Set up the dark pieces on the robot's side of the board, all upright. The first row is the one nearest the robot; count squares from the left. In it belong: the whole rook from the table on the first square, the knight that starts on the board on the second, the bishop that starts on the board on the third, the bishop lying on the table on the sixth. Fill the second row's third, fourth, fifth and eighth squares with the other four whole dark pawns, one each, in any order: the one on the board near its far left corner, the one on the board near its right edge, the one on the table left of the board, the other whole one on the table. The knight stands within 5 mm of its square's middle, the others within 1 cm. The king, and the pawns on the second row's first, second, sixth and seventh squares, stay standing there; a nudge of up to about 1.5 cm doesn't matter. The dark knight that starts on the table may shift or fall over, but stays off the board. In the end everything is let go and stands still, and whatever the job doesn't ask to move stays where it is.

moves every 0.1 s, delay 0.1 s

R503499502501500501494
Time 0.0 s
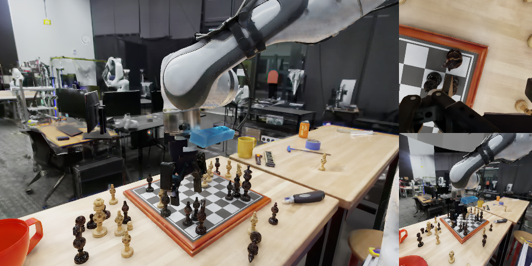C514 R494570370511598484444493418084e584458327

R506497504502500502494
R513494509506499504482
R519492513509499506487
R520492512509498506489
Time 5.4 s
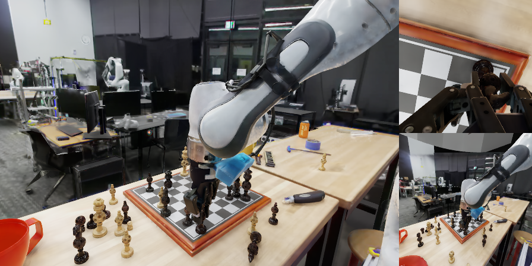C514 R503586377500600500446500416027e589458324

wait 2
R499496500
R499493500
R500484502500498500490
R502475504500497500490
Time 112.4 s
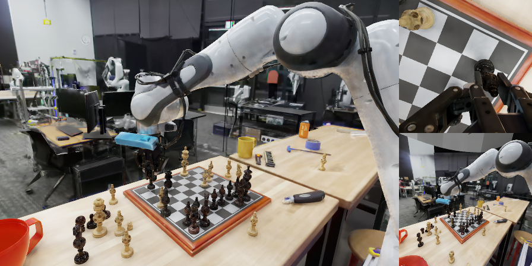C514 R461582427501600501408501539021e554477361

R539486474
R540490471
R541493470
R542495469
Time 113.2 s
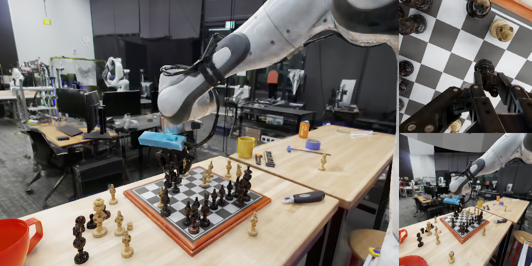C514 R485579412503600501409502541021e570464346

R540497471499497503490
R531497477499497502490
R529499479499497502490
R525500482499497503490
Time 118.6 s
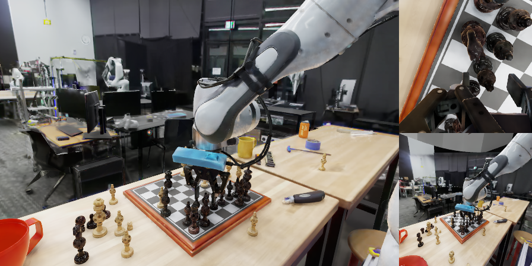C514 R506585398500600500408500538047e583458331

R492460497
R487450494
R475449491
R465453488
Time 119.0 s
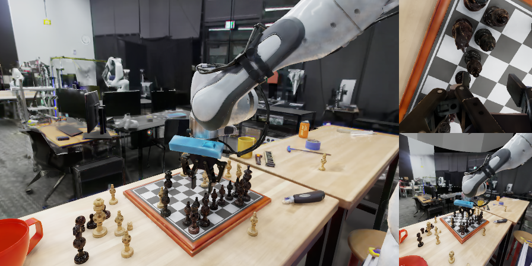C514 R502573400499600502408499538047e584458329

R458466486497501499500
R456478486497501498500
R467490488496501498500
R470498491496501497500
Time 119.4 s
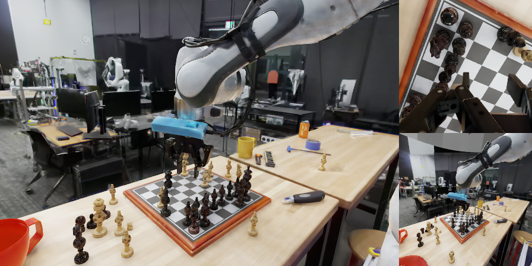C514 R491564397498600503408497538047e583458328

R473501493496501497500
R476502494497500497500
R478504493497500497495
R482505493497500497495
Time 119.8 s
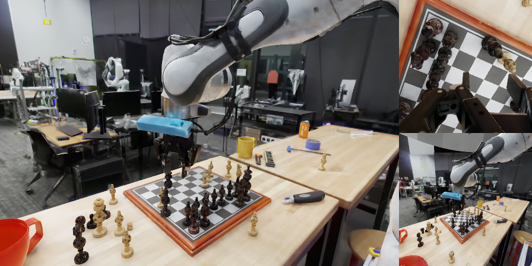C514 R482564396498600502408498538046e578459332

R485506493497501497500
R489505494498501497500
R492506494498500498500
R494506494498500498500
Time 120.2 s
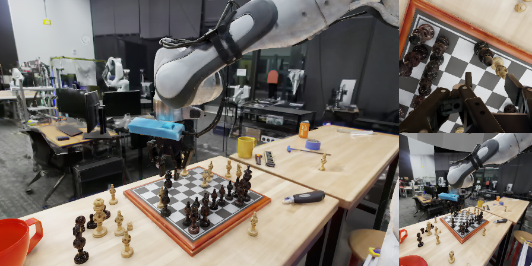C514 R479566395499600501408498539042e576460335

R494507495
R495506495
R495506496
R495506496
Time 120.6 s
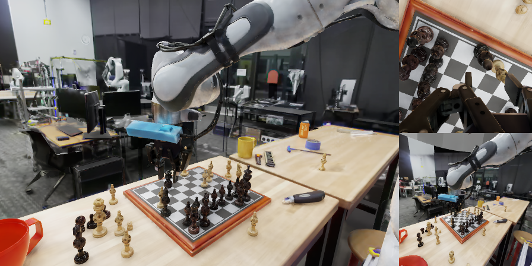C514 R479568395500600500408500538042e575460336

R495504496
R495503496
R495501497
R495501497
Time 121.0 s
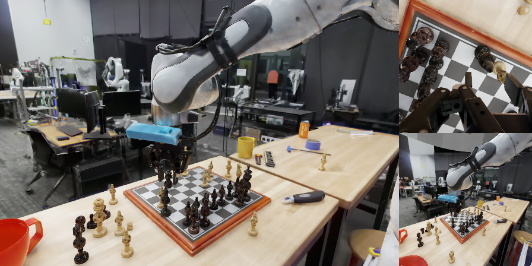C514 R479569395500600500408500539042e574460337

R495501497
R495501497
R496501497
R498500499
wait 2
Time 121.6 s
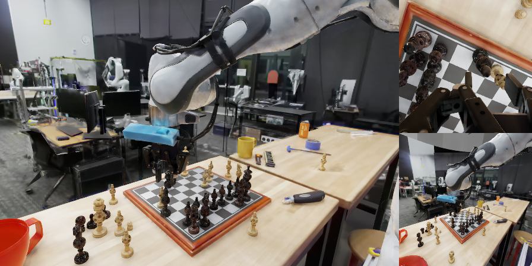C514 R477569394500600500408500539042e574461337

hold
hold
hold
hold
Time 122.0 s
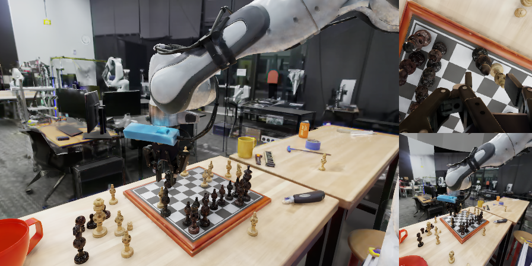C514 R477569394500600500408500539042e573461337

R501504499
R500507499
R500517499
R500525499
R500527500
R501527499
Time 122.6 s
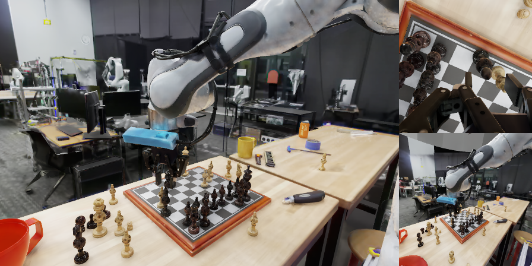C514 R477574394501600499408501538042e572462339

R502521499
R502515499
R503508499
R503504499
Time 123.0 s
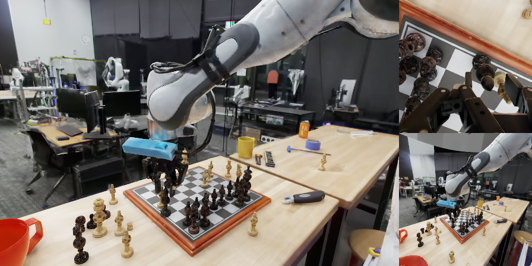C514 R477579394501600499408502538042e570463341

R503503499
R503502498
R503502498
R504502498
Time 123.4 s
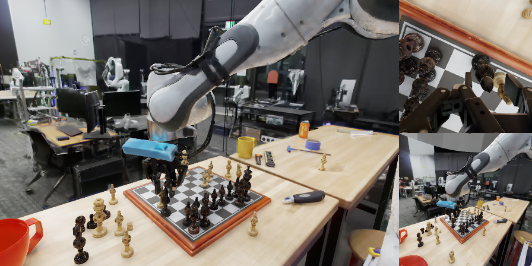C514 R476579394501600499408501539042e569463341

R504500499501501500460
R503499499501500500460
R502497499501500500460
R502497499500500500470
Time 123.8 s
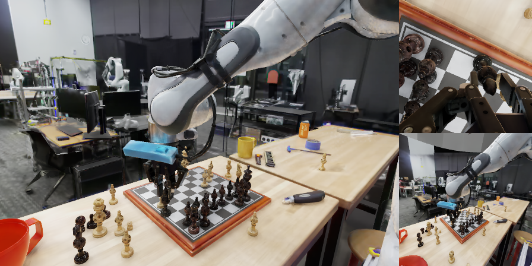C514 R477580394501600500408501539020e570462341

R501498499500500500480
R502500499499500500485
R501501499499500500485
R500500500499500500485
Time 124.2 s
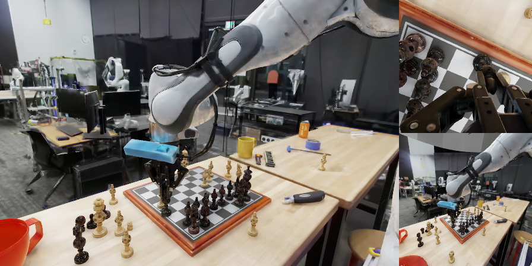C514 R478580394501600500408501539015e570462340

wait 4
R499496500
R499492500
R504481499500501500490
R508472499499503500490
R519458498499505499490
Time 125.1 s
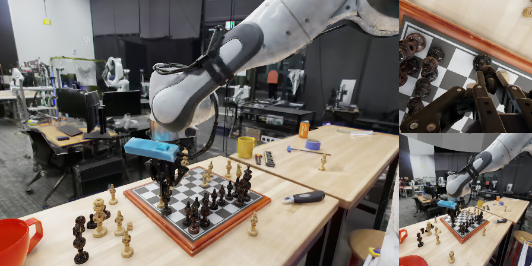C514 R478578394500600500408500540015e572462339

R528449497499508499490
R537442495499510499490
R544440494499512499490
R549441493500514499490
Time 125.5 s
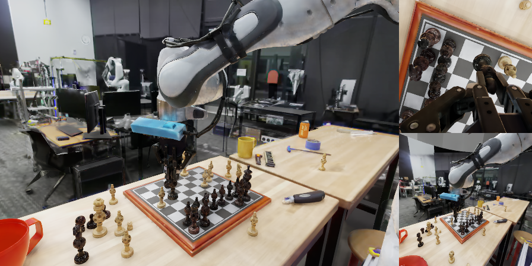C514 R485561394499600500412500547015e580459331

R552444492500515499490
R556449491500515499490
R558452490499515499490
R555478490499513499490
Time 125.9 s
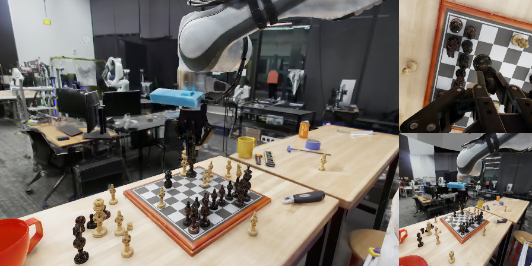C514 R499544393500600500419500559015e592458320

R551502491499512499490
R539517492499509499490
R526533494499507499490
R513541497500504500490
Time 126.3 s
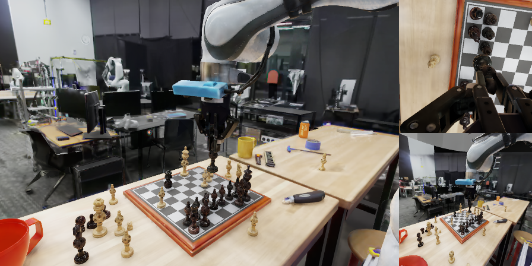C514 R512544391501600499425501566015e599459312

R506543500500503500490
R502547501
R499549502
R497539503
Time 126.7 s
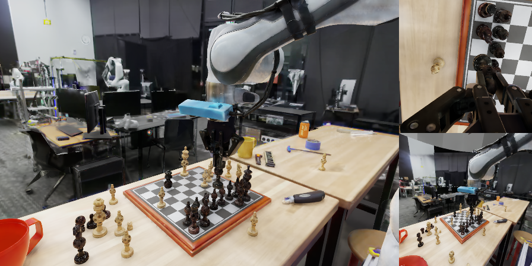C514 R514555390501600499426501567015e599459312

R496538502
R496534503
R496529503
R496527503
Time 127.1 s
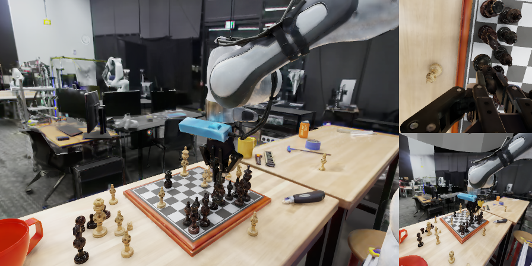C514 R514567390501600499426501567015e596458315

R496523503
R496521503
R496517503
R496515503
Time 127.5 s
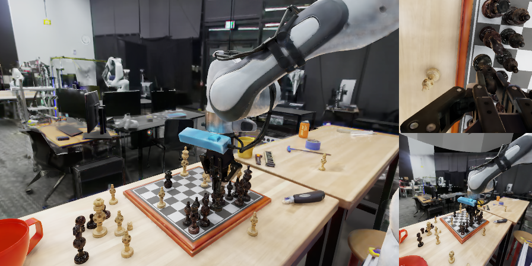C514 R514573390501600499426501567015e594458317

R496514503
R496514503
R496513503
R496512503
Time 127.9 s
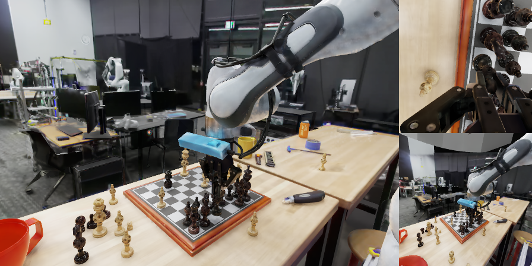C514 R514576390500600499426501567015e593458318

R497511503
R497508504
R497506504
R497505504
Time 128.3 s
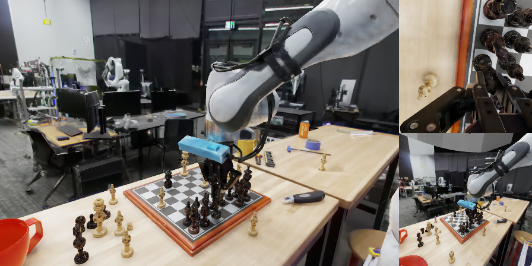C514 R514577390501600498426501567015e592458319

R497504504
R497504504
R497504503
R498503502
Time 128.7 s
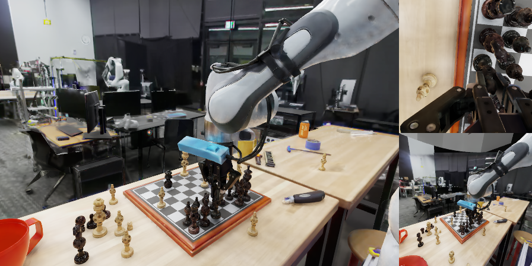C514 R514578391500600499427501568015e592458320

R498501502
R499500501
R499498501
R499498501
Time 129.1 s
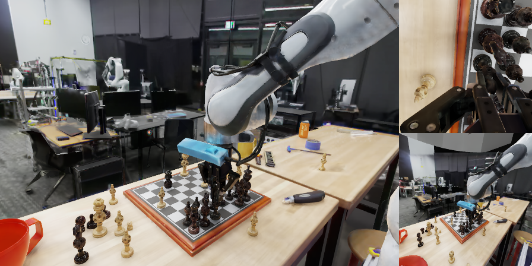C514 R514579391501600499427501568015e591458320

R499498501
R499498501
hold
hold
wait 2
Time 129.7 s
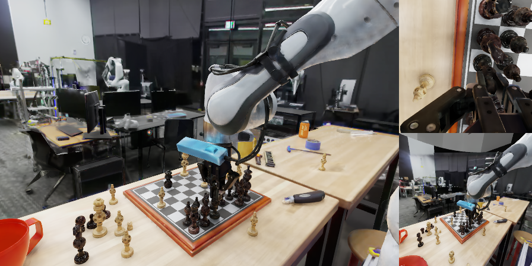C514 R513578391500600499427501568015e591458320

hold
R501503500
R500505500
R500505500
R500504501
R500503501501500500515
R499501502501500500515
R499501502501500500515
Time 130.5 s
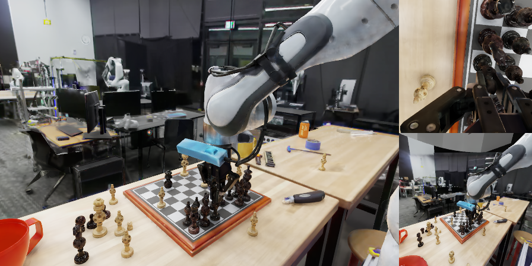C514 R513579391501600499427501568018e590458321

R499501502501500500508
R500501502
R500501501
hold
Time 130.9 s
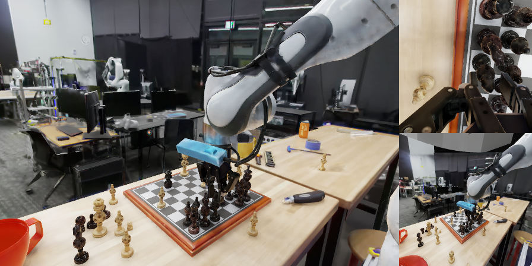C514 R513579391501600499427501568030e590458321

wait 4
R501496500
R500492500
R500479500
R501467499
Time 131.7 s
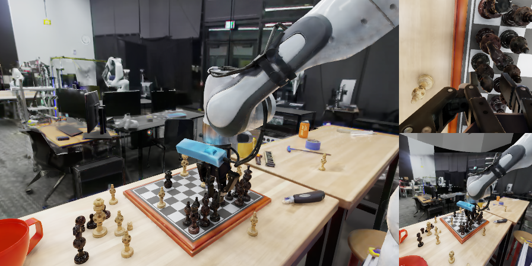C514 R512579392500600500427500568030e591458320

R503452498
R505440496
R506438495
R507440494
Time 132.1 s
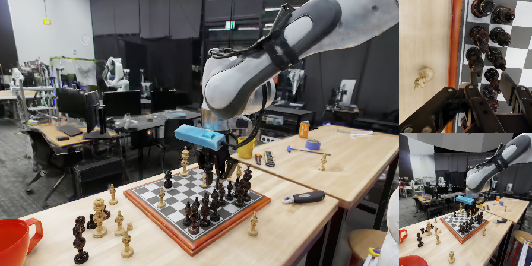C514 R511565393500600501427499568030e594458316

R507449493498500500510
R507456493498499500510
R506465493497499500537
R506471493497499499528
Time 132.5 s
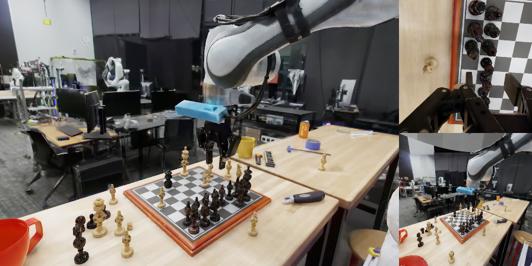C514 R512553393500600503427498569041e597459312

R506483493496499499540
R506492493497499499533
R506496493497499499524
R506497493497499499514
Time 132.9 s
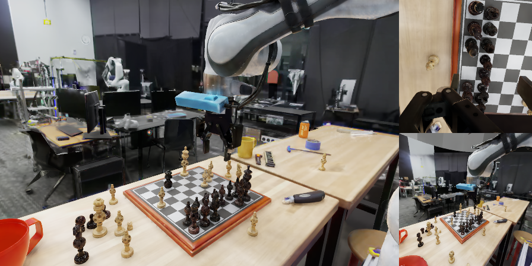C514 R512549393500600503427498569079e598459311

R506497493497499499505
R506497493497499499500
R506497493497499499500
R504497495497499500500
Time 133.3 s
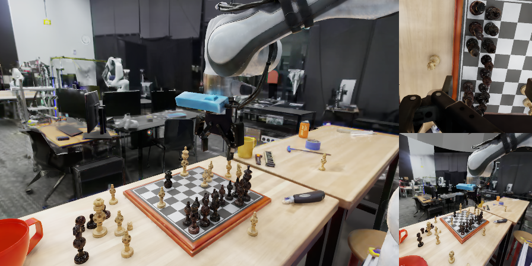C514 R512549392501600502428499569084e598459311

R502496496
R500496497
R499498497
R497499497
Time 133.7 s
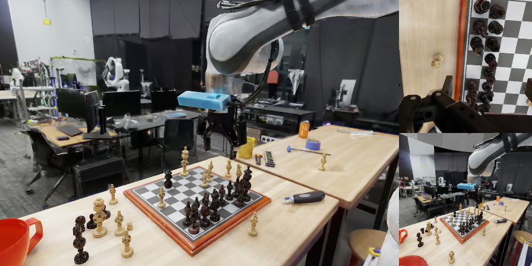C514 R514548392501600500427501569084e599459310

R497500497
R498501498
hold
hold
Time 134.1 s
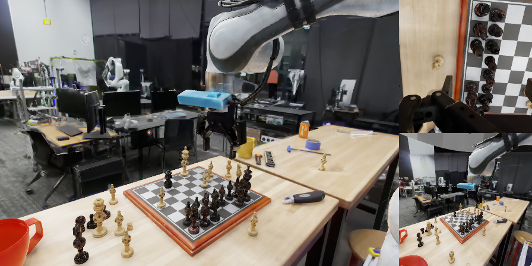C514 R513548391500600500427501568084e599459310

hold
hold
hold
hold
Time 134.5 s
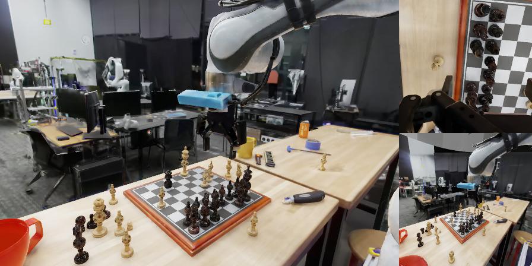C514 R513548391500600499427501568084e599459310

hold
hold
hold
hold
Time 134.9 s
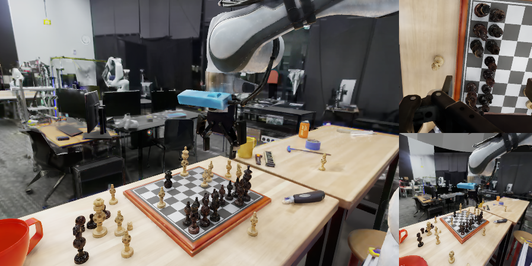C514 R513548391500600499427501568084e599459310

hold
hold
hold
hold
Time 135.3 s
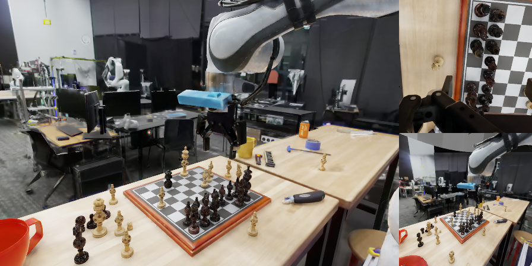C514 R513548391500600499427501568084e599459310

done
